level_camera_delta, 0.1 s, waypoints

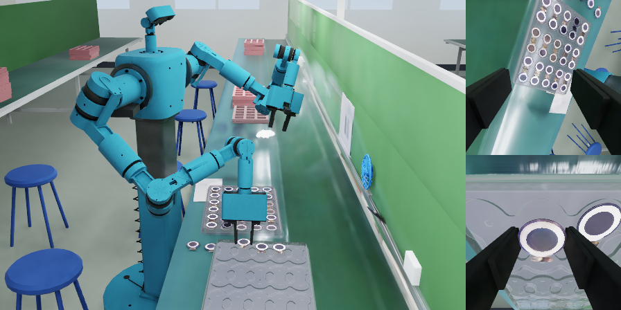R 35 791 1374, -2 98 -21, 100 0 -8, 42. L 184 576 1921, -25 92 -30, -90 -34 -29, 58. Camera 900, 0 34 94, 100 0 0

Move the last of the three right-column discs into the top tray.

R500502502500500500496 L498502496499501500499
